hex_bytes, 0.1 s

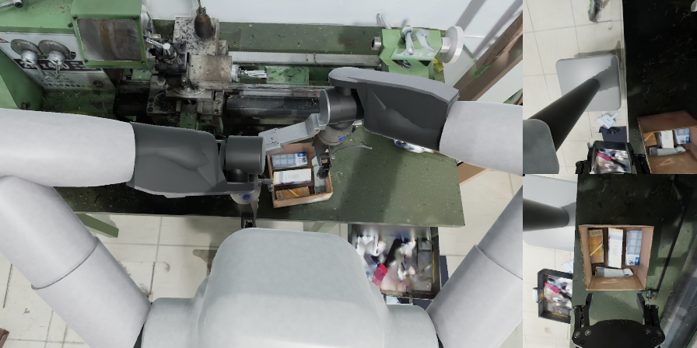R 134 801 303, 0 100 0, -11 0 99, 70. L -17 781 156, 10 98 -17, 9 16 98, 54. Camera 971, 0 95 31, 100 0 0

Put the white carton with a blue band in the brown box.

done
